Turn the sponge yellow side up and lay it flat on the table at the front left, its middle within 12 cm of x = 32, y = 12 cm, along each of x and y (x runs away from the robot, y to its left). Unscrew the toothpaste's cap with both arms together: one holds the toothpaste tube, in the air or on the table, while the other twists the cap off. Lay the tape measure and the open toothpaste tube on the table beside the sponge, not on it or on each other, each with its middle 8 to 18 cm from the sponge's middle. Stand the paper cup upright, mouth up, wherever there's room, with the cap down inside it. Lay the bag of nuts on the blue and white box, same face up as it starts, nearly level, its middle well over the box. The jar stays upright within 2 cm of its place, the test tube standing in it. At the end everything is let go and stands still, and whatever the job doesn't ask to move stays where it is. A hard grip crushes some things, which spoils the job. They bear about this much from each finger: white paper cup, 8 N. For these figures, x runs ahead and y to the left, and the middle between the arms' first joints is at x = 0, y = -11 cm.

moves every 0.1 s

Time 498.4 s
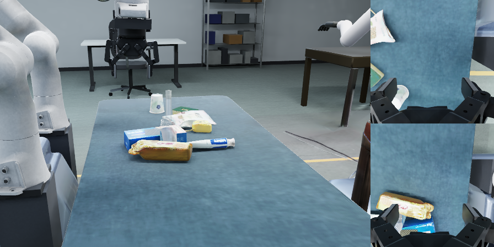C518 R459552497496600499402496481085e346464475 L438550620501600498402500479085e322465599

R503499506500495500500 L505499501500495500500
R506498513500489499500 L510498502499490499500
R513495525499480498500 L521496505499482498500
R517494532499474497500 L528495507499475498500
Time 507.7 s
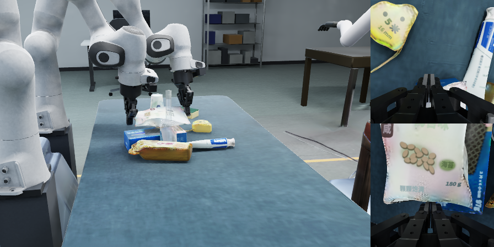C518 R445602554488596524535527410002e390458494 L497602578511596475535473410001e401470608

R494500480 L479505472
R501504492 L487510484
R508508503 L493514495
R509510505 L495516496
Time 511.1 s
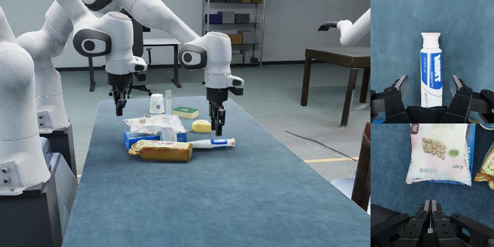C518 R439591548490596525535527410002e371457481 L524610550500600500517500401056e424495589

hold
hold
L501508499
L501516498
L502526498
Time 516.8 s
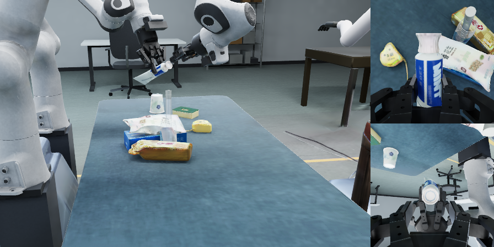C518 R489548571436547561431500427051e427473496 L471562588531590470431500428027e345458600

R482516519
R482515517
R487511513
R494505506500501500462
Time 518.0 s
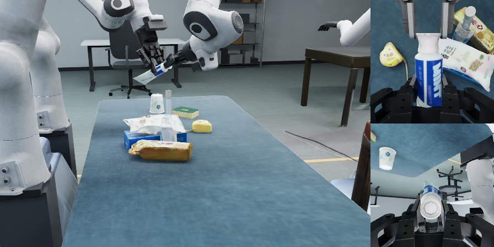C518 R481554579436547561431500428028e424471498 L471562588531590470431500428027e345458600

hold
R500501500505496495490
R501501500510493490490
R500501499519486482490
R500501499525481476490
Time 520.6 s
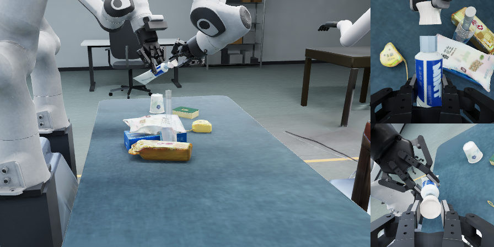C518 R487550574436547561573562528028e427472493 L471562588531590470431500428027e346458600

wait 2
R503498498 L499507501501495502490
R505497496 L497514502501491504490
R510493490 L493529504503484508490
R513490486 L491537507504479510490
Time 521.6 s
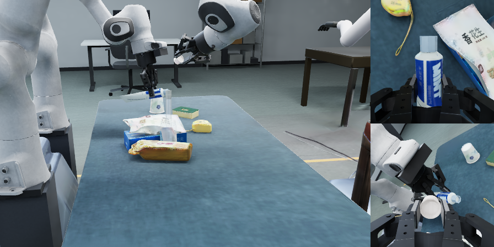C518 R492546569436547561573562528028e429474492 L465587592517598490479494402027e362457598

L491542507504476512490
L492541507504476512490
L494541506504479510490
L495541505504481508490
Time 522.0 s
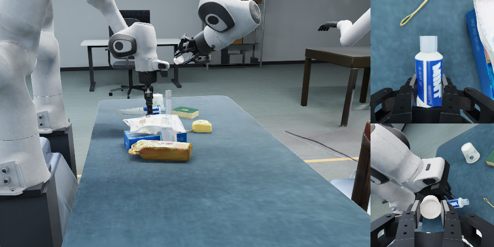C518 R492546569436547561573562528028e429474492 L461605594503600498513498401027e379460604

L498539504502489504490
L500538503502497502490
L501527502
L501518501
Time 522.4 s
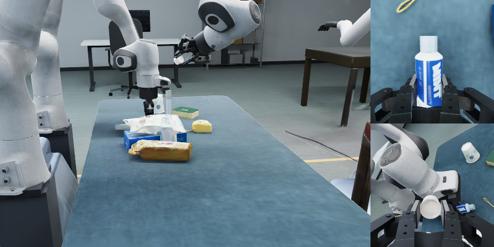C518 R492546569436547561573563528028e429474492 L460619594500600500520500402027e393466611

L502507502
L500505502
L500504502
L500501502
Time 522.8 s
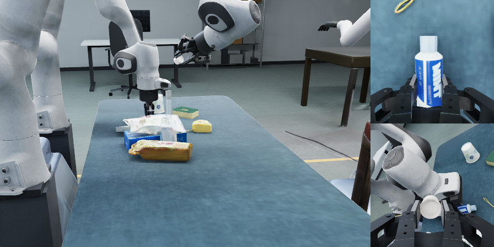C518 R492546569436547561573562528028e429474492 L460620594500600500520500402027e395467612

hold
hold
hold
hold
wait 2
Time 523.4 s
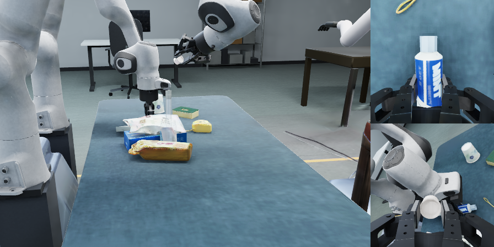C518 R492546569436547561573562528028e429474492 L460620595500600500520500402027e396467612

hold
L500500500500500500523
L500499500500500500523
L500500500500500500523
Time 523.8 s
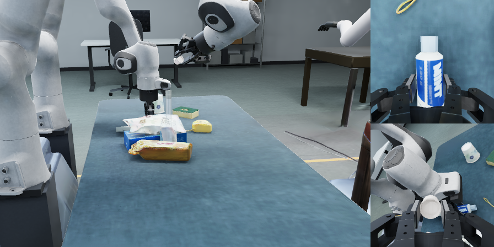C518 R492546569436547561573562528028e429474492 L460620595500600500520500402039e395467612

L500500500500500500515
L500491500500500500506
L500482500
L499466506500502500507
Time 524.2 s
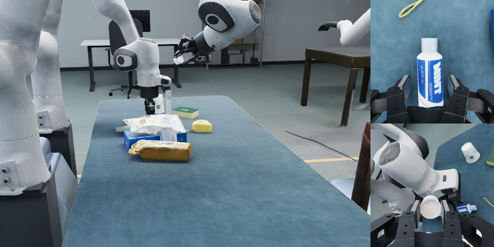C518 R492546569436547561573562528028e429474492 L461615595501600501519501402050e391465610

L498458512500504501508
L498464532499510501507
L499475546499515501500
L500487560499517500500
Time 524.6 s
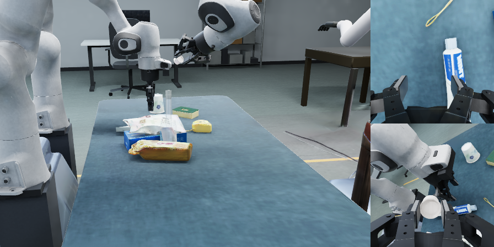C518 R492546569436547561573562528028e429474492 L461603606500600501506501400058e378459606

L501488563499519500500
L502486561499520500500
L502485561499519501500
L502487563500519501500
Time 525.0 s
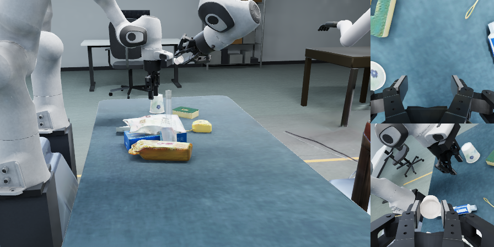C518 R492546569436547561573562528028e429474492 L462596636500600501474501404058e376459610

L502487563500520501500
L503488563499520500500
L503488562499520500500
L503498552499516500500
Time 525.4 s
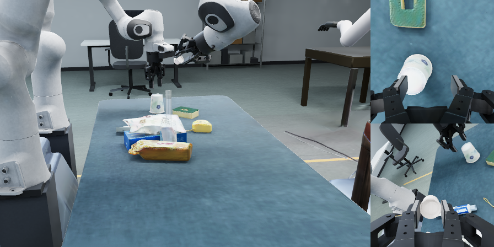C518 R492546569436547561573562528028e429474492 L462591663501600500447501415058e377460617

L503508541499513501500
L502520519500507501500
L502522506
L501514497
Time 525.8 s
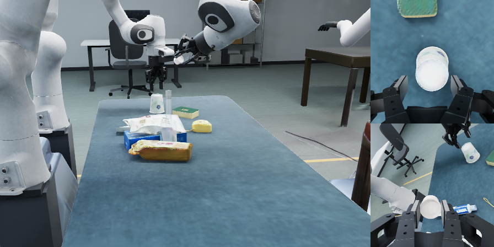C518 R492546569436547561573562528028e429474492 L463598670500600500440500420058e382463624

L500504498
L500498502
hold
hold
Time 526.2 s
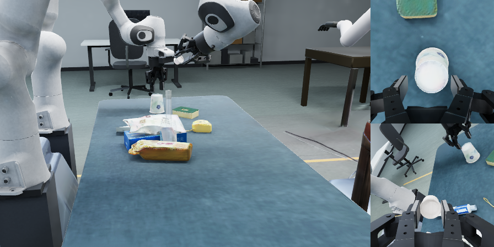C518 R492546569436547561573562528028e429474492 L463598670500600500440500420058e383463624

hold
L500503499
L499506499
L499507499
L500507499
L500507499
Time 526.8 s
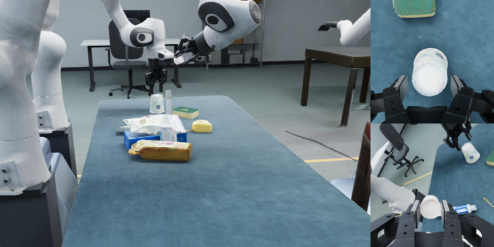C518 R492546569436547561573562528028e429474492 L463601669500600500440500420058e384464625

L500507499
L500508499
L500507500
L500507501
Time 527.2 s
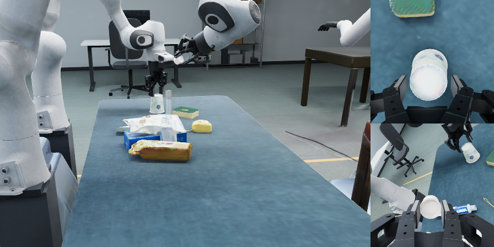C518 R492546569436547561573562528028e429474492 L462603669500600500440500420058e385465626

L500507501
L500507500
L501507500
L501507500
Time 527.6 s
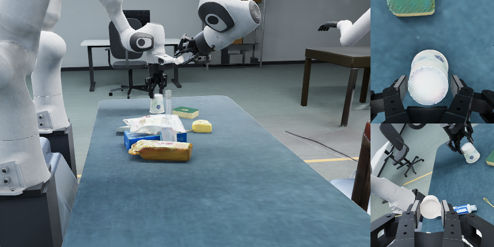C518 R492546569436547561573562528028e429474492 L462606669500600500440500420058e386466628

L500507501
L500506501
L501505500
L501505500
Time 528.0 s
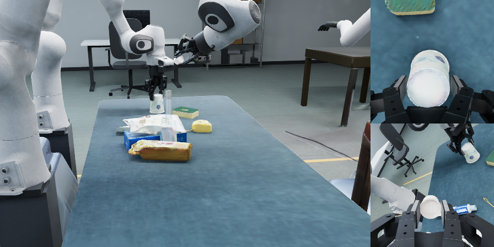C518 R492546569436547561573562528028e429474492 L462608669500600500440500420058e387467629

L501505500
L500505501
L501504501
L501504500
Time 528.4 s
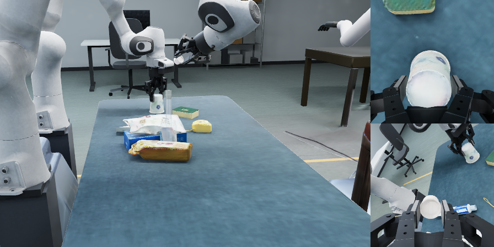C518 R492546569436547561573562528028e429473492 L462610669500600500440500420058e388467630

L501504500
L500500500
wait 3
R501495499498500495490 L500493500
R502490498497500491490 L500486500
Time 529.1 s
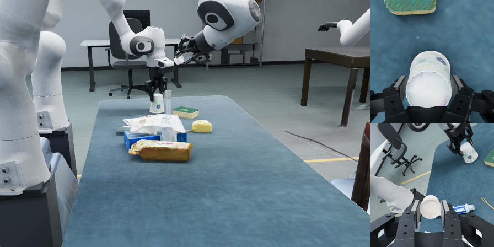C518 R493545569438550561575560528028e426472492 L463609670500600501440501420058e387467629

R503480495494501482490 L500472497498500501500
R503475494493501476490 L501464493496500501500
R504473493491501472490 L504463486491498502500
R502474494491500474490 L506468481486497503500
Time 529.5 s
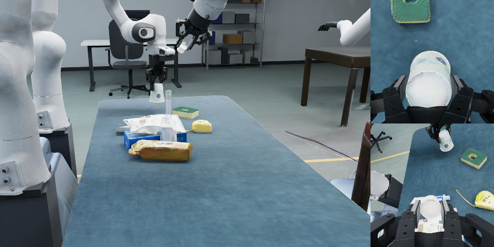C518 R495535567457571556590536523028e412464491 L463596667499600495442496419058e382463623

R505477493492500474490 L510476471479497504500
R506477492492501474490 L513478467476496505500
R503482494494501480490 L514481463473495506500
R500488498496501487490 L515481463472494506500
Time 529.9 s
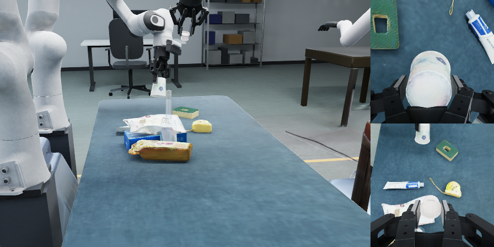C518 R496524564488587547598503520028e393458489 L468586651492590458450460423058e385465626

R503499499498500495490 L515481462472494505500
R504501498 L515480463473495505500
L515479462473495506500
L516479462472495506500
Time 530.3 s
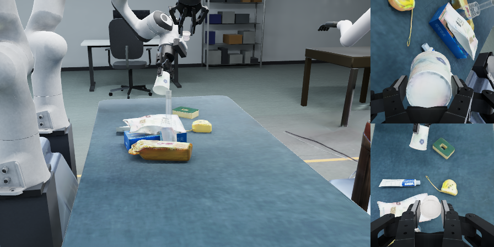C518 R497524564491588547598500519028e392458489 L473578635490566426460429442058e391470634

L516480463472494506500
L515480463472494506500
L515479464473494506500
L515478464473494505500
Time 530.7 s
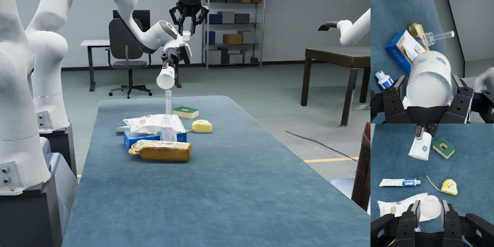C518 R497524564491588546598500520028e392458489 L479569619493530405472408473058e397478642

L515478464473494505500
L515479463472494506500
L515480463473494506500
L515479464473494506500
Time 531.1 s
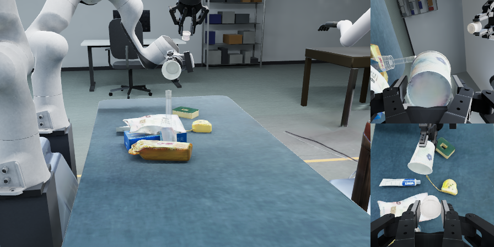C518 R497524564491588546598500520028e392458489 L485560603500490400481402509058e402485647

L515478464473494506500
L515478465472494506500
L515480465473494506500
L515480465473494506500
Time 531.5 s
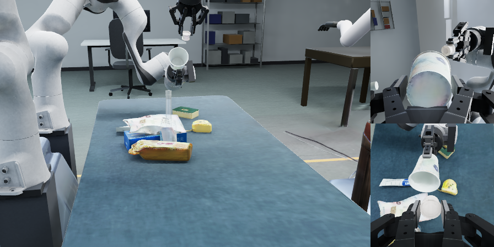C518 R497524564491588546598500520028e392458489 L490552588510453412488412546058e407492650

L512484474481495504500
L508489482487496503500
L504494496495498501500
L501497501
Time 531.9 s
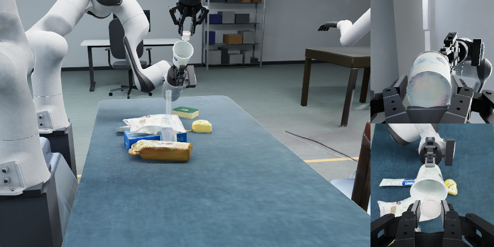C518 R497524564491588546598500520028e392458489 L493548582516440421489420559058e410495650

L500500502
hold
hold
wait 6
R498506504
